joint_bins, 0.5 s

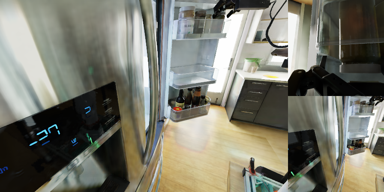R joints -32 -7 -16 -70 -3 120 1, 409 -473 720, 53 -65 -55, 77 64 -1, 84. Camera 322 455 607, 52 -74 -43, -82 -57 -3

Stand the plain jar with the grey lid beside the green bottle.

127 128 130 127 127 128 129 243
